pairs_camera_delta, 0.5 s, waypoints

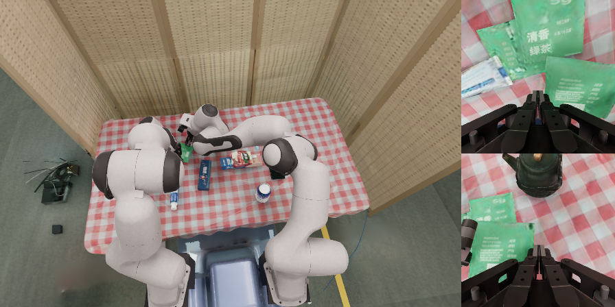R -226 -64 1320, -43 36 83, 26 -83 49, 1. L -257 38 1279, 26 50 82, 26 -86 44, 1. Camera 1202, 1 -49 -87

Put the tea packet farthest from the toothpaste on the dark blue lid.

R: position x=+77 y=+89 z=-50 rotation rx=-1.8 ry=-0.5 rz=-0.5 grip=-1 | L: position x=+88 y=+52 z=-57 rotation rx=+1.3 ry=-0.8 rz=-0.4 grip=-1
